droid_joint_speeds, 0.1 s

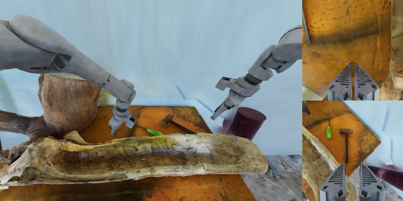R joints 83 -69 -156 -110 69 -53 31, 380 -343 206, 31 17 -94, 74 -66 12, 59. L joints -42 21 142 -98 -35 47 -49, 391 258 33, 10 36 -93, -97 26 -1, 5. Base. Camera -117 24 581, 87 -1 -50, -1 -100 1

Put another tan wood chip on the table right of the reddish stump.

[0.00, 0.00, 0.00, 0.00, 0.00, 0.00, 0.00, 0.50, -0.04, -0.03, -0.03, -0.02, -0.02, 0.00, -0.02, 0.98, 0.000, 0.000, 0.00]
